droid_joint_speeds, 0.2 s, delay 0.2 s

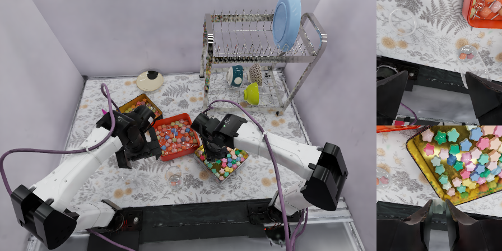R joints 50 90 74 -62 8 39, 191 -75 121, 24 6 -97, 19 -98 -1, 20. L joints -33 77 72 -78 -7 -50, 179 182 160, 17 5 -98, 30 -95 0, 91. Camera -88 26 831, 52 -2 -86, -5 -100 -1

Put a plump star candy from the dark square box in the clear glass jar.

[0.31, 0.32, 0.59, -0.26, 0.05, 0.11, 0.89, 0.51, -0.04, -0.28, 0.17, 0.09, 0.05, 0.01]
